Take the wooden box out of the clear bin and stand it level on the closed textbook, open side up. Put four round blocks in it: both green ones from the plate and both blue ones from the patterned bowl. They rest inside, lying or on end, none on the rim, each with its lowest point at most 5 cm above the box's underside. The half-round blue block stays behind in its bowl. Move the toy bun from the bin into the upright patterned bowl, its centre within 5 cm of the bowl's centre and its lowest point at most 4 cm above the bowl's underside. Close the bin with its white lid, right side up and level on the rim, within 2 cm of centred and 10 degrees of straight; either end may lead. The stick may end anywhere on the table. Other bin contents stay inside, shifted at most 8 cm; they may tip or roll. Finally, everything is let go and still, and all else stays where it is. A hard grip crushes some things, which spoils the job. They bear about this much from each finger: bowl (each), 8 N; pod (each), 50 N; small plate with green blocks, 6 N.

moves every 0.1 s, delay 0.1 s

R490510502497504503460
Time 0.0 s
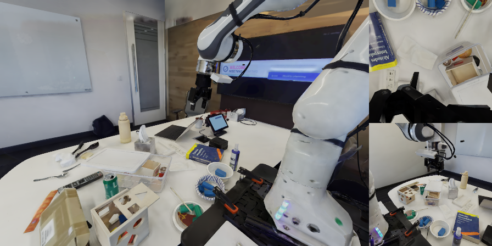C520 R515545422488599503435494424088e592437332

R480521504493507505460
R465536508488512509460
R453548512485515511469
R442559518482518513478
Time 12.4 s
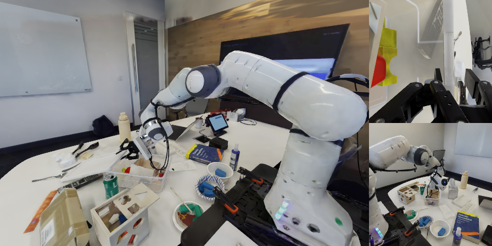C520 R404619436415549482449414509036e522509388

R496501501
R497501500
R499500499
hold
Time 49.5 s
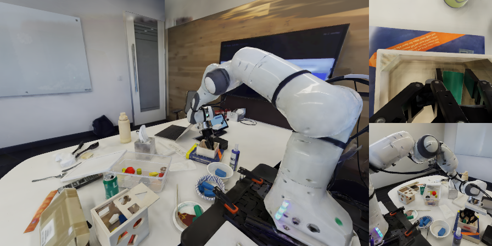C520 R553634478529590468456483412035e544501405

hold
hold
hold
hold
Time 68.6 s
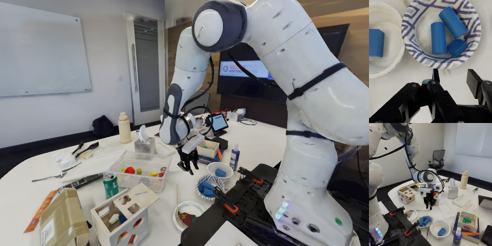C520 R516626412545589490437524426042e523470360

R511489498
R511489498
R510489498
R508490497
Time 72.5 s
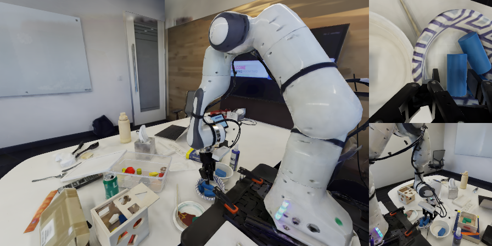C520 R536640408516596479438493422042e540470385

R499512491500499503500
R500511493500499503500
R500507496500500503500
R499503498500500503500
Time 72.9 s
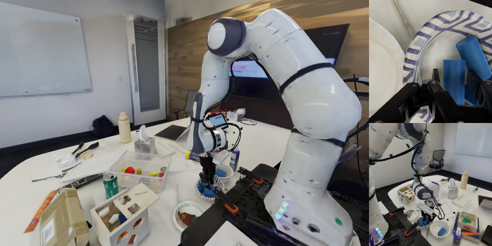C520 R537644406516596479439493421042e539473387

R498500500500500503500
R497499500500500503500
R497499500500499503460
R497499500500499503460
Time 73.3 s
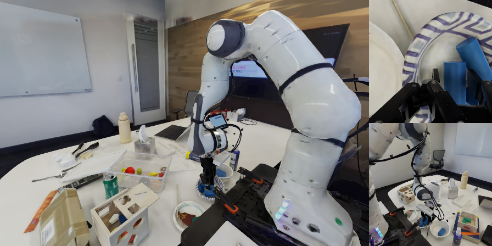C520 R537644406516596479439493421038e539474388

R498499500500500503462
R499498500500500502471
R499498500500500501472
R500498500500500500472
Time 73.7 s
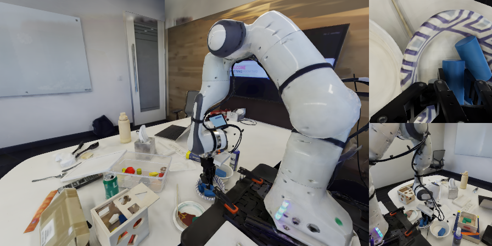C520 R536644406514597479439491421029e540474389

R500498500
R500498500
R500498500
R500498500
R500498500
R500498500
R500498499
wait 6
R503486499
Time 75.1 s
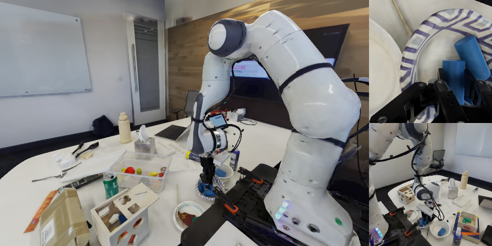C520 R536644405514597479439491421029e541473388

R504472499
R505457500
R506446499
R507446506499500500490
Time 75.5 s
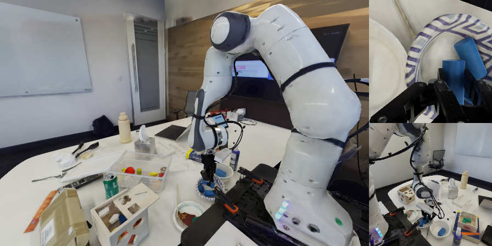C520 R537636407514597480439492421029e543467384

R508450512500499500490
R510460528500498499490
R512468540501497498490
R514473559502496497490
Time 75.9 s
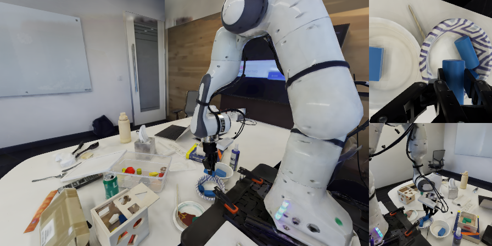C520 R539623413513597482440493420029e549457378

R514476575502495496490
R514482590503494496490
R515487600503492496490
R518497605503491495490
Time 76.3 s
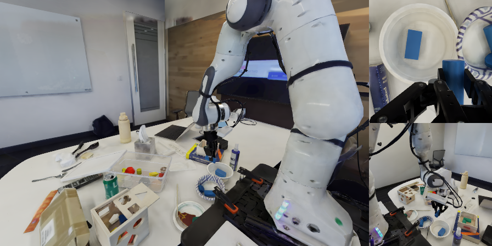C520 R542613439515598489444499417029e552457380

R521506608503491494490
R522513607503491494490
R522517605502492494490
R519518594502492494490
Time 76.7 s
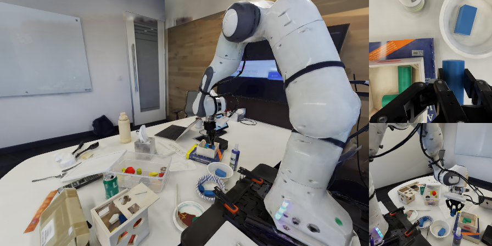C520 R546612464517598495448504415029e552463387

R518518584501493494490
R515517567500494495490
R513516555500494495490
R510514537499495496490
